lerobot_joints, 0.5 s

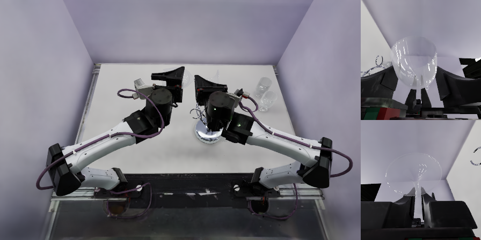R joints 62 73 66 3 60 92, 296 -27 402, 100 3 -4, -4 -2 -100, 13. L joints -56 68 63 3 -48 -94, 304 42 399, 99 -14 -3, 3 1 100, 78. Camera -203 58 957, 51 -3 -86, -1 -100 3
{"right_j1.pos": 62.1, "right_j2.pos": 73.0, "right_j3.pos": 66.4, "right_j4.pos": 3.1, "right_j5.pos": 60.5, "right_j6.pos": 91.9, "right_grip.pos": 15, "left_j1.pos": -56.4, "left_j2.pos": 68.5, "left_j3.pos": 62.5, "left_j4.pos": 3.2, "left_j5.pos": -48.3, "left_j6.pos": -93.7, "left_grip.pos": 91}

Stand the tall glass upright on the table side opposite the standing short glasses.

{"right_j1.pos": 62.1, "right_j2.pos": 73.2, "right_j3.pos": 66.5, "right_j4.pos": 3.5, "right_j5.pos": 60.6, "right_j6.pos": 91.4, "right_grip.pos": 66, "left_j1.pos": -56.4, "left_j2.pos": 68.5, "left_j3.pos": 62.5, "left_j4.pos": 3.1, "left_j5.pos": -48.3, "left_j6.pos": -93.6, "left_grip.pos": 72}
